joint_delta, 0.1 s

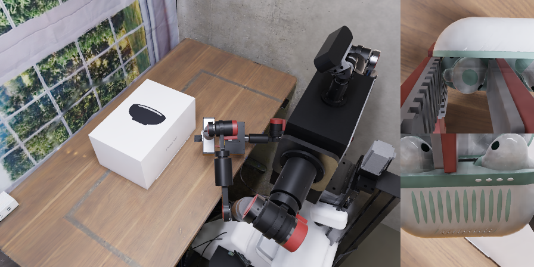R joints 87 -100 -103 -80 -64 -18 22, 419 -43 78, 87 50 0, 43 -75 50, 60. L joints -104 -112 143 -99 1 94 -86, 406 -13 96, 28 -43 -86, 44 -73 52, 21. Camera -28 759 1190, 34 -55 -76, -85 -52 0

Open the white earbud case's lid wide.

R500499499498501499500459 L500500500500500500500492
